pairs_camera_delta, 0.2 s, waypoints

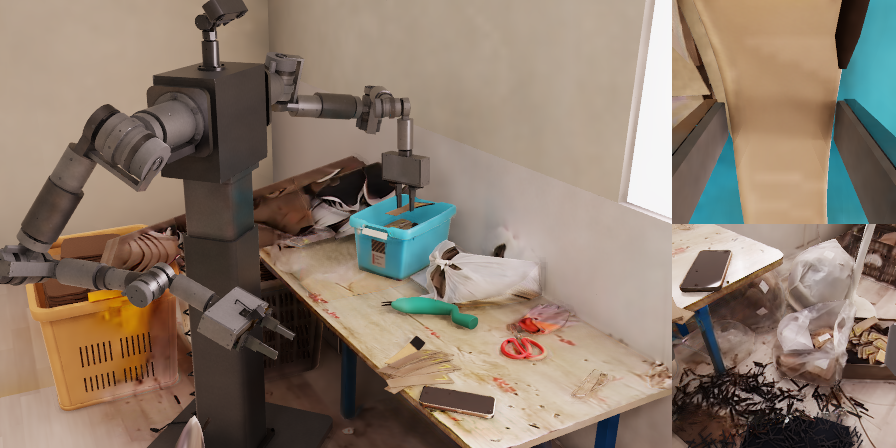R -116 250 1552, 87 46 -18, -35 31 -88, 80. L 211 -57 2258, 3 95 31, 72 19 -67, 40. Camera 927, 0 -94 -34

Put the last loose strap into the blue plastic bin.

R: position x=+0 y=+0 z=+0 rotation rx=+0.1 ry=+0.1 rz=+0.0 grip=-1 | L: position x=-19 y=+58 z=+83 rotation rx=+1.9 ry=-12.9 rz=-2.7 grip=-5
